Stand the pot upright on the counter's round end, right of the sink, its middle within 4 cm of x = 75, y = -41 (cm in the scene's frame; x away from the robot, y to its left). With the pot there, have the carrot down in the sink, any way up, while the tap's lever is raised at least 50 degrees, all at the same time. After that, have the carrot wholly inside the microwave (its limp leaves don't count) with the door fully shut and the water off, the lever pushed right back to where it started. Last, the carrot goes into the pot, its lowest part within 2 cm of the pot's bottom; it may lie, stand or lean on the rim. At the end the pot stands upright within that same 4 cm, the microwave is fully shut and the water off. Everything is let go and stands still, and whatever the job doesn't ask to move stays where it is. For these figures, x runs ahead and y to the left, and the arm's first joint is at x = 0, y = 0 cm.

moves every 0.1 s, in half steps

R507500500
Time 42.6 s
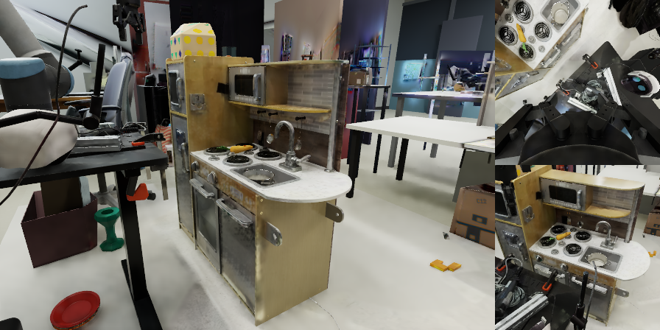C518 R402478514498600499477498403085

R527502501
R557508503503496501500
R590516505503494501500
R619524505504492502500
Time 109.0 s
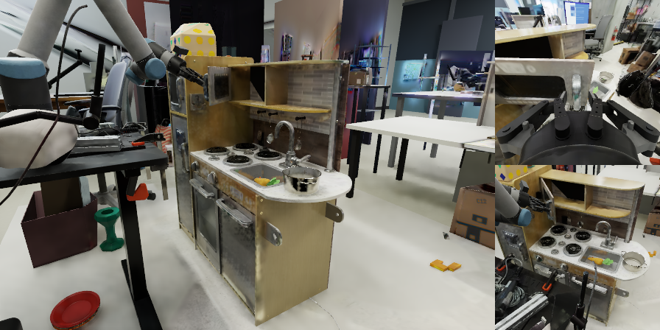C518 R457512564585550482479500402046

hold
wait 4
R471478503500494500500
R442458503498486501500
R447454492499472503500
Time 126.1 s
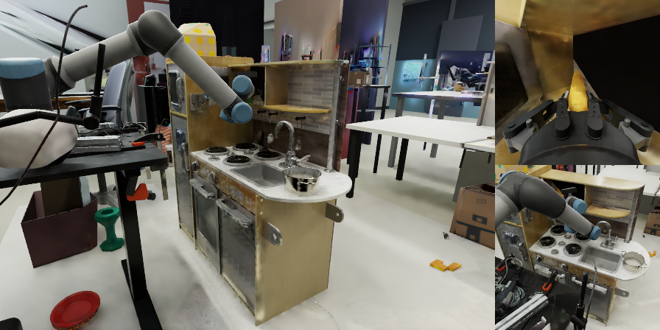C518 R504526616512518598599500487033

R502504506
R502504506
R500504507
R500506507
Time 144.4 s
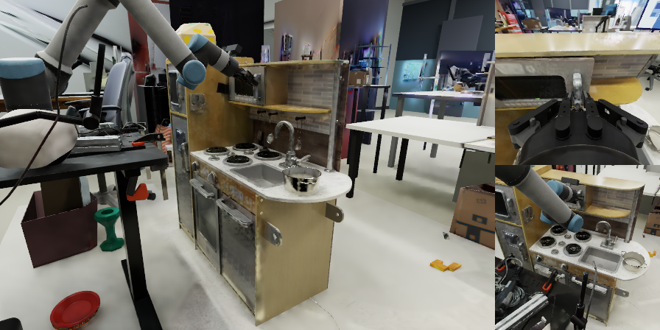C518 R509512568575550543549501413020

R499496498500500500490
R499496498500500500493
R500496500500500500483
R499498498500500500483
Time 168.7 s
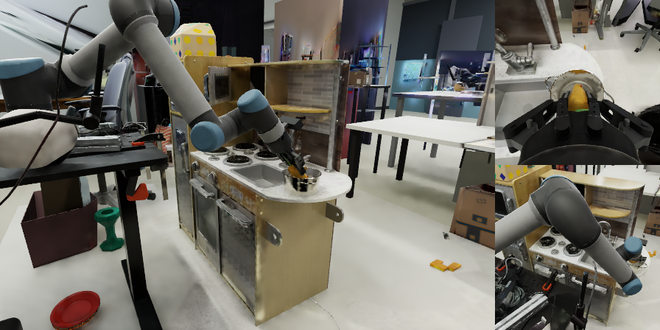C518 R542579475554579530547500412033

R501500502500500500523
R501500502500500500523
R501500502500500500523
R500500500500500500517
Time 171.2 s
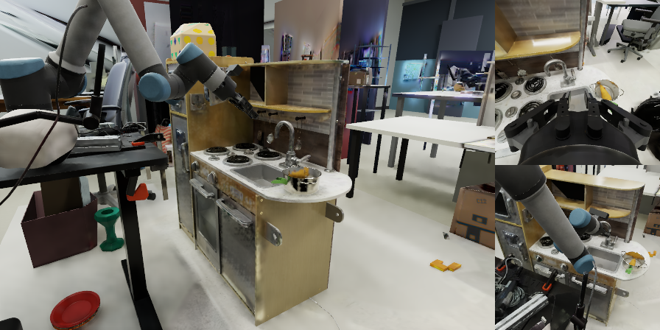C518 R506537504570567524533499406030

R420420570504510488494
R420420570504510488489
R420420570504510488494
R420420570504512488489
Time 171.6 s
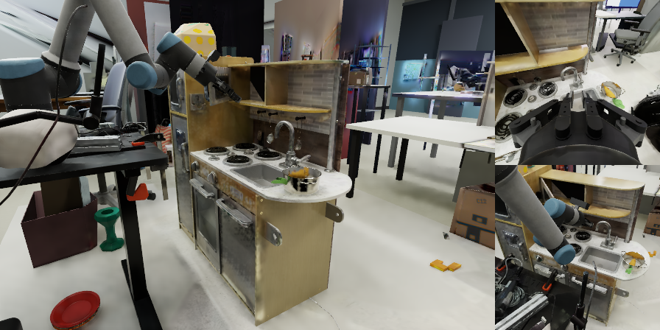C518 R490523518577561520525500403019

R420420570504512488495
R418422572504512488490
R417422570504510488495
R439446553502506492493
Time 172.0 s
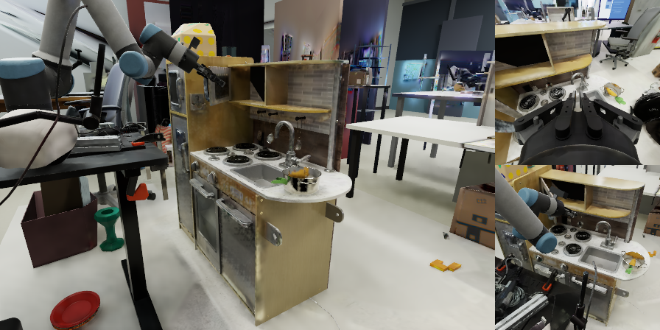C518 R475510531582555516519500402009

R460470534501504494500
R476490521
R473492521
R473490521
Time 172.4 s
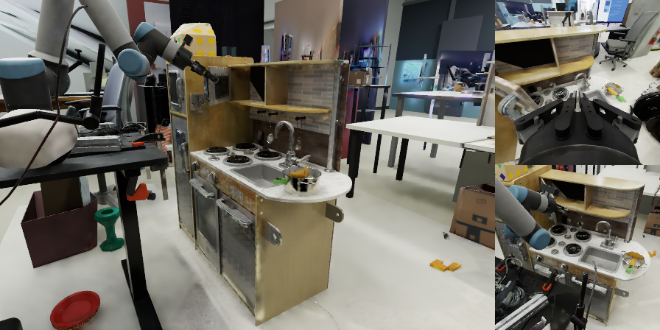C518 R471508535583554515517500401007

R473490521501502497500
R474490522
R476492521
R474494519
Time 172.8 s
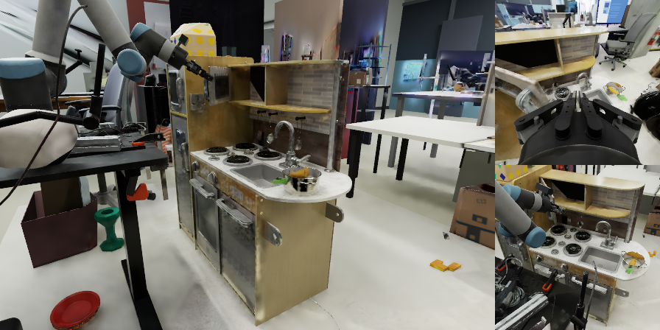C518 R466507539584553514516500401007

R474494519501502497500
R473496521
R474496522
R473498521
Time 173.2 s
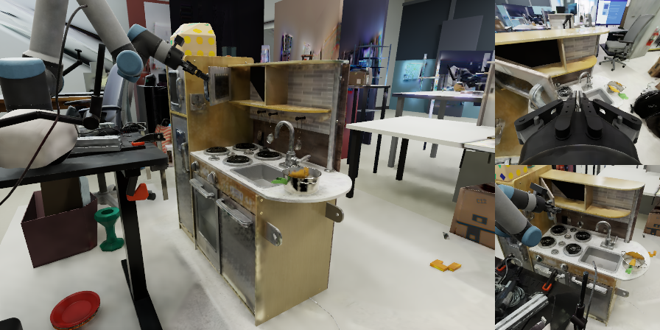C518 R461507543584552513515500401007

R473496521500502500500
R473496521
R473496521
R473496521501502497500
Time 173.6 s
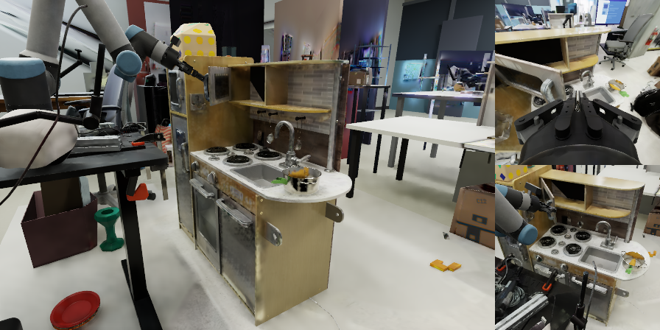C518 R457507547584552512514500401007

R473496521
R474496522
R474496522
R473496521
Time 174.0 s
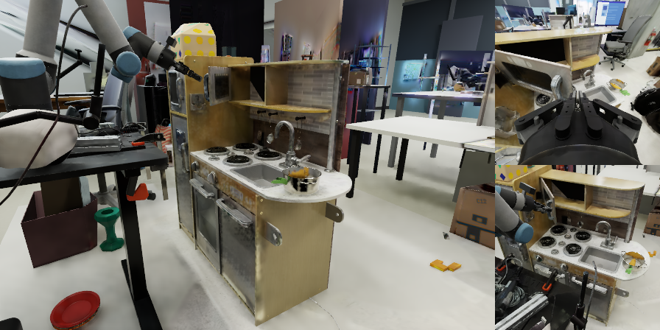C518 R452507551585551512514500401007

R473496521502502499500
R473498521
R474496519
R482498524
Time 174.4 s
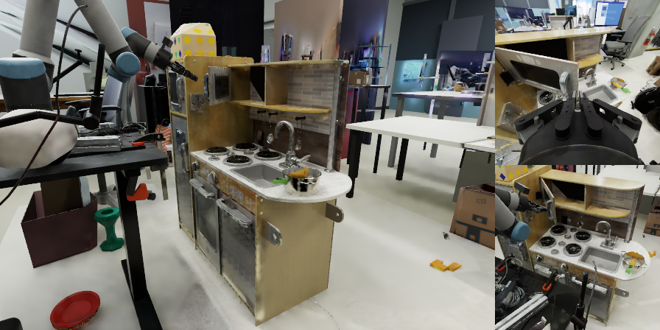C518 R448506554585551511513500401007

R490498528
R496498534
R498498533
R498498533499500498500
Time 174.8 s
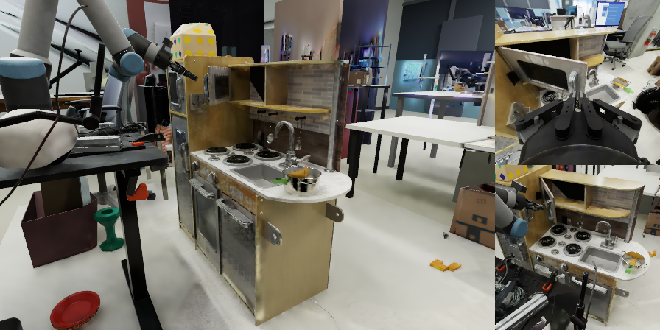C518 R447506560585551511513500401007

R495498532
R496498527
R511500512500496500500
R524500501
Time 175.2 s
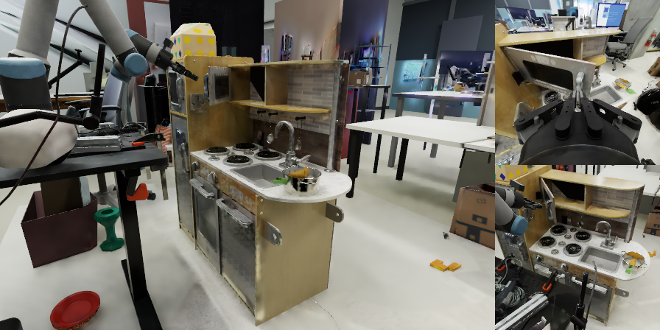C518 R448506564586550512514500401007

R533500495500492500500
R533498495500494500500
R533498495500492500500
R534498497502494499500
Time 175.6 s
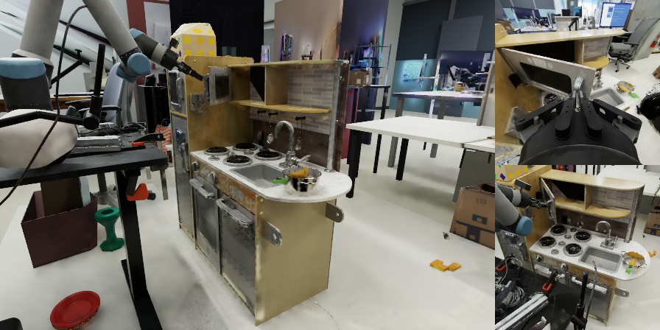C518 R453506563585550515518500402007

R533500495500492500500
R527500497
R525500498500494500500
R528500498500494500500
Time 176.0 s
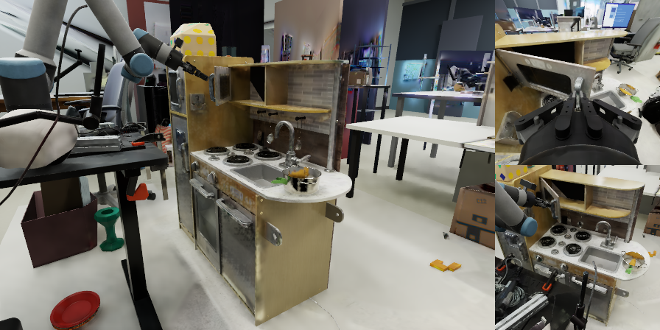C518 R458506562585550517520500402007

R532500498500490500500
R531500499500490500500
R531500499503490501500
R532500501501492502500
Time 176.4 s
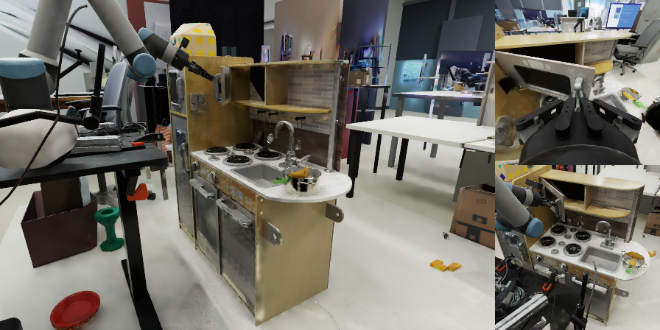C518 R464506560584550522525500403007

R532500501500492500500
R529500500500492500500
R528500503500490500500
R531500503501490502500
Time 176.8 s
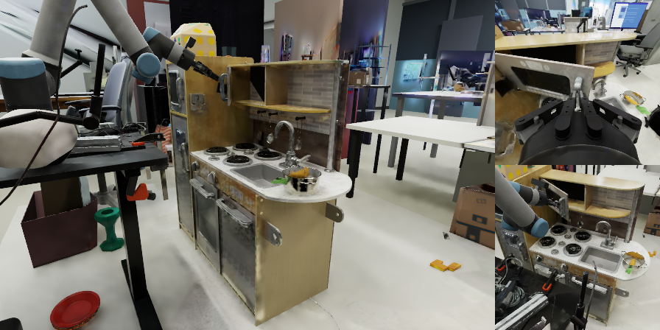C518 R470506560583550525529500404007

R531500503500492500500
R529500504500492500500
R531500506500492500500
R532500505501490502500
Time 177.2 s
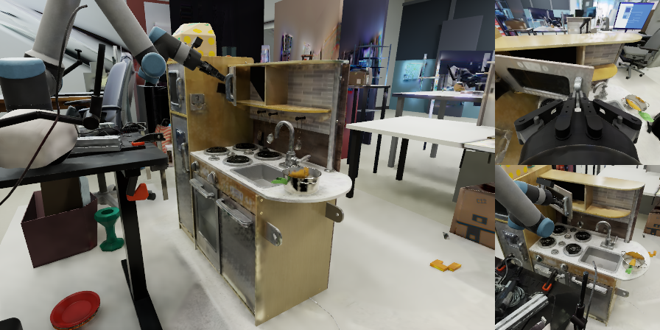C518 R475506559582550528532499405007

R532500505501490502500
R528500506500490500500
R529500507500492500500
R530500509502492499500
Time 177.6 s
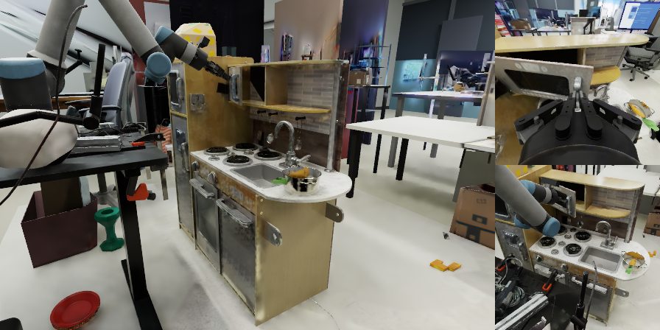C518 R482506559581550532537500407007

R531500511500492500500
R530500509500490500500
R528500510500490500500
R529500512501490502500
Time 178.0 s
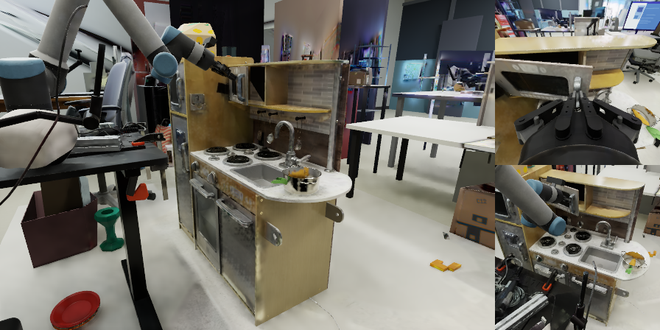C518 R488506560579550535541500409007

R529500512501492502500
R528500510501492502500
R516500509502494499500
R514500510500494500500
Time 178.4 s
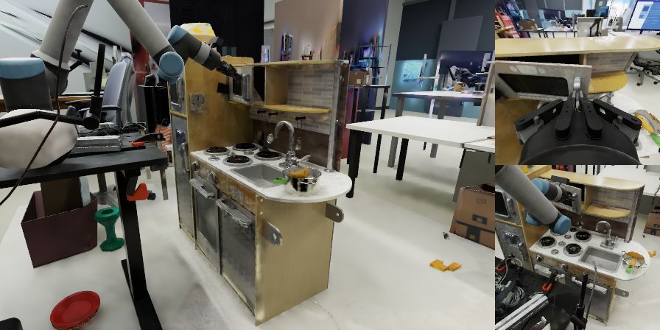C518 R493506561578550538544500410007

R517500511500494500500
R521500513500492500500
R518500509500494500500
R516500506
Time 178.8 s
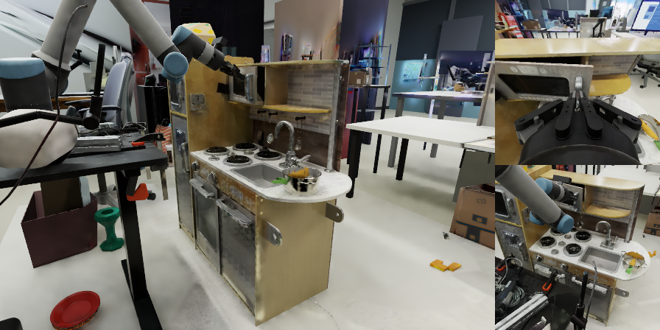C518 R496506563576550541547500412007

R515500504500496500500
R515500504
R514498503
R514498503500498500500
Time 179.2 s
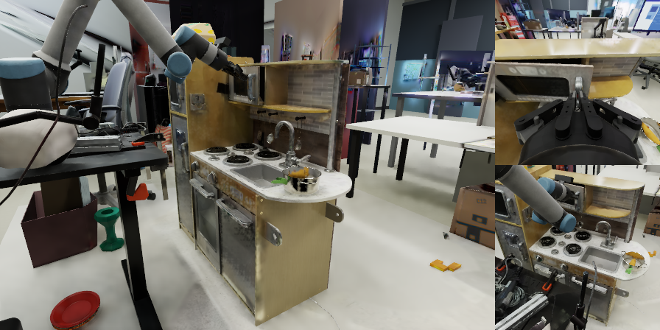C518 R498506564576550542548500412007

R511500502
R511500502500496500500
R508500502
R508500502
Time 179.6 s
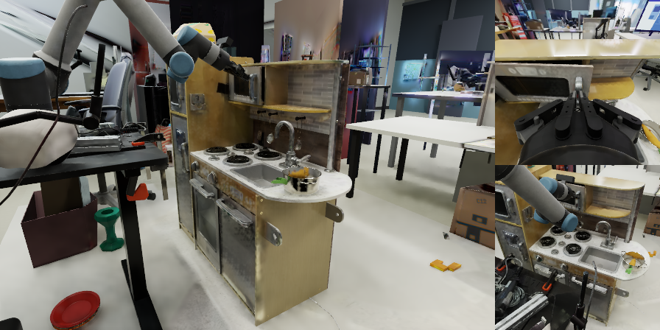C518 R500506564575550543550500413007

R508500502
R507500500500498500500
R507500500
R506500501
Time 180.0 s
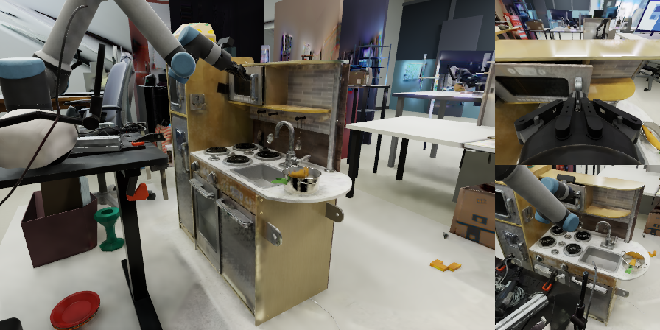C518 R501506564575550544551500414007

R506500501
R506500501500498500500
R506500501
R506498501
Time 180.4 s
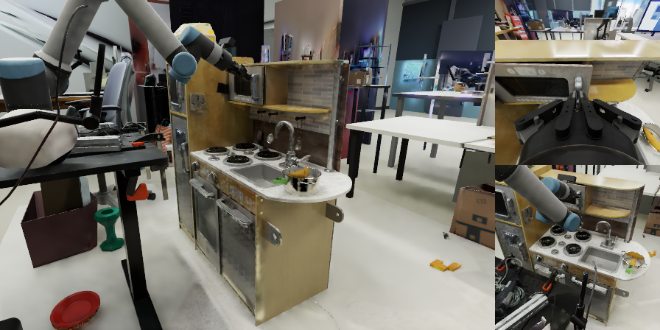C518 R502506565575550544551500414007

R506498501
R507500500500498500500
R507500500
R506500501
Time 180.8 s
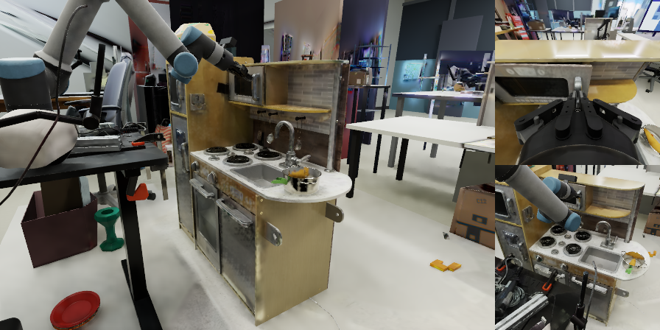C518 R503506565574550545552500414007

hold
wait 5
R503500501
hold
hold
